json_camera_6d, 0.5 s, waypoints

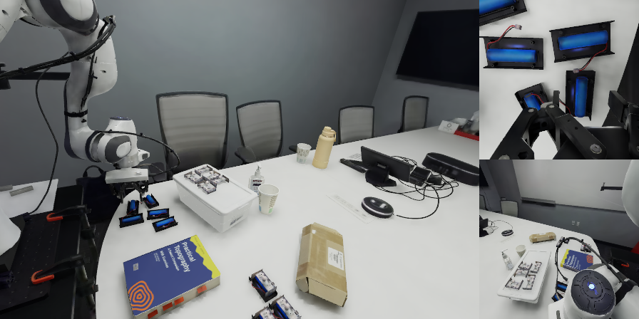R -440 165 949, -9 89 44, -94 7 -33, 66. Camera 664, 8 -89 -45
{"arm": {"position": [-0.440, 0.165, 0.949], "rotation": [0.319, 0.445, -0.836, -0.943, 0.066, -0.325], "gripper": 0.066}}

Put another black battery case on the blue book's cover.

{"arm": {"position": [-0.445, 0.201, 0.969], "rotation": [0.318, 0.446, -0.837, -0.944, 0.066, -0.324], "gripper": 0.066}}
